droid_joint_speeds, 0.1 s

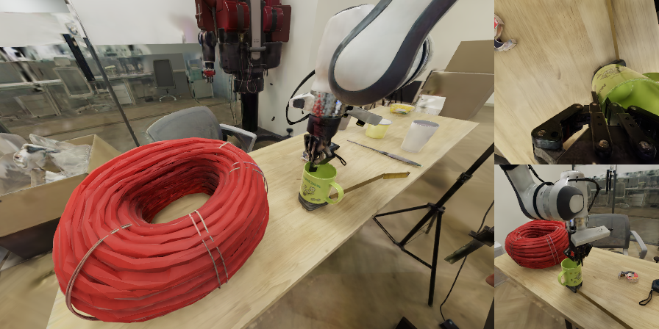R joints -7 27 6 -129 -8 156 -58, 536 4 114, 0 0 -100, -90 43 0, 6. Camera 303 370 408, 70 -42 -58, -53 -85 -4

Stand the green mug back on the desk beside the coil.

[-0.03, -0.14, 0.04, -0.03, 0.03, -0.11, -0.02, 1.00]
